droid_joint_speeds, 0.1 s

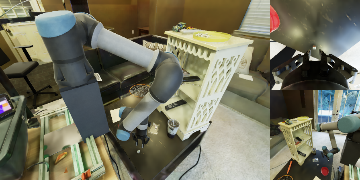R joints -218 24 99 -208 -106 -75, 248 -110 78, -22 -18 -96, 61 -79 1, 34. Camera -8 -514 907, 40 71 -58, 86 -51 -3

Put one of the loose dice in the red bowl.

[-0.07, 0.16, -0.26, 0.15, 0.00, 0.09, 0.60]
